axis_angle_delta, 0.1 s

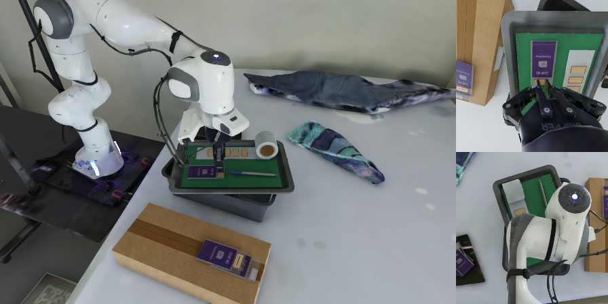R 585 -100 150, 0 0 -100, -32 95 0, 16. Camera 805 -671 714, -25 73 -64, 95 32 0

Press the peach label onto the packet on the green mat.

position: 0.3 -0.1 -1.0; rotation: -0.74 0.67 -0.03 0.3; gripper: 1.6
